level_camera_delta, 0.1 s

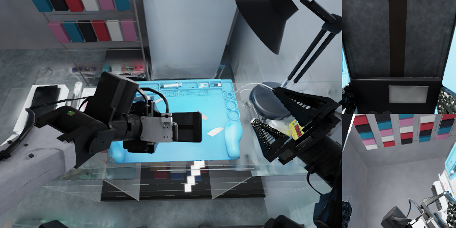R 180 319 185, -58 5 81, -9 99 -13, 94. L -46 466 219, 46 80 37, -1 42 -91, 74. Camera 572, -1 87 49, 100 1 0

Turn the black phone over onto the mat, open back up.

R528504490508520493501 L490528500469481531486
